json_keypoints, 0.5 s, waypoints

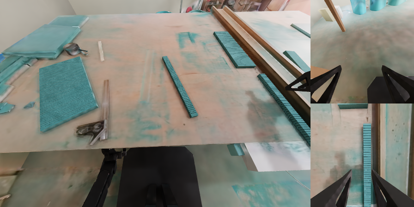R 449 -510 83, 35 -1 -94, 0 -100 0, 46. L 303 298 -350, 84 8 -53, 0 -99 -15, 100. Base. Camera 220 25 362, 50 0 -87, 0 -100 0
{"right": {"points": [407.7, -509.5, 195.3, 449.6, -477.1, 82.7, 449.3, -543.2, 82.9]}, "left": {"points": [201.8, 287.9, -286.3, 303.2, 238.9, -359.0, 302.9, 357.1, -340.6]}, "base": [0.0, 0.0, 0.000]}

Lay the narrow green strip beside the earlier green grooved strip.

{"right": {"points": [402.9, -524.8, 168.3, 405.0, -491.6, 48.2, 405.9, -559.0, 48.5]}, "left": {"points": [201.8, 287.9, -286.2, 303.2, 239.1, -359.0, 303.0, 357.0, -340.6]}}
